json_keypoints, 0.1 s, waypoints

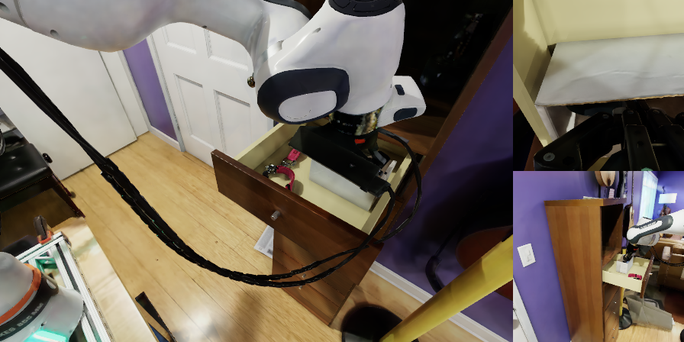R 635 -332 -57, 35 0 -94, 3 100 1, 6. Camera 225 -475 318, 49 53 -70, 71 -70 -3
{"arm": {"points": [592.7, -332.5, 55.7, 634.7, -345.0, -56.7, 635.4, -319.3, -56.4]}}

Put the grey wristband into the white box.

{"arm": {"points": [589.9, -323.9, 51.3, 635.0, -336.1, -59.8, 635.6, -314.1, -59.8]}}
